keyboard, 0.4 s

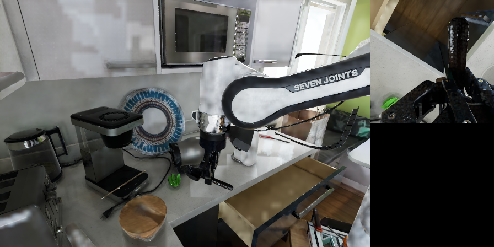R 75 350 450, -2 100 0, -42 -1 -91, 20. Camera 568, 0 36 93, 100 0 0

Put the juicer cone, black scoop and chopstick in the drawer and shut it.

> d44 f21 w31 q3 x20
